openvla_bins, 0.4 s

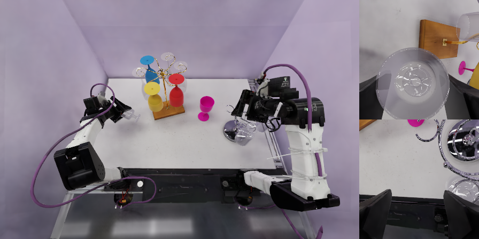R 260 -21 620, -19 -12 97, 95 23 21, 74. L -310 -47 853, 29 -36 89, 67 -59 -45, 68. Camera 858, 0 -51 -86

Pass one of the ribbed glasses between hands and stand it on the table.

157 133 129 132 141 111 208 79 109 161 141 46 180 160
